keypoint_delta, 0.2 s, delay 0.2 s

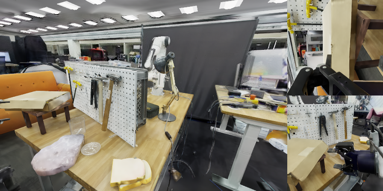R -655 267 531, 9 27 96, 1 96 -27, 79. Camera 464, 1 30 95, 100 -3 0

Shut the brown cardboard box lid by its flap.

R508476489506505498505496499
